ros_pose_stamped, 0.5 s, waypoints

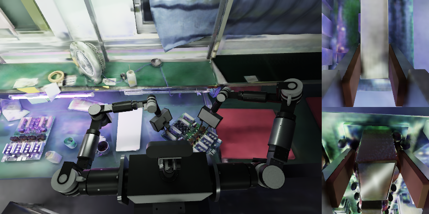R 369 -270 115, -25 25 -93, -70 -71 0, 37. L 353 -23 119, -35 -33 -88, -70 71 2, 19. Camera -179 34 1245, 55 -1 -83, -4 -100 -1
right_pose: {position: {x: 0.3694, y: -0.2696, z: 0.1153}, orientation: {x: -0.910, y: 0.374, z: 0.167, w: 0.069}}
right_gripper: {position: 0.0369}
left_pose: {position: {x: 0.3529, y: -0.0232, z: 0.1186}, orientation: {x: 0.371, y: -0.894, z: 0.087, w: 0.234}}
left_gripper: {position: 0.0191}

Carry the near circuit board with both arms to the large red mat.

right_pose: {position: {x: 0.4191, y: -0.3944, z: 0.1093}, orientation: {x: -0.974, y: 0.174, z: 0.141, w: 0.027}}
right_gripper: {position: 0.0000}
left_pose: {position: {x: 0.3016, y: -0.1750, z: 0.1137}, orientation: {x: 0.517, y: -0.737, z: 0.242, w: 0.362}}
left_gripper: {position: 0.0000}
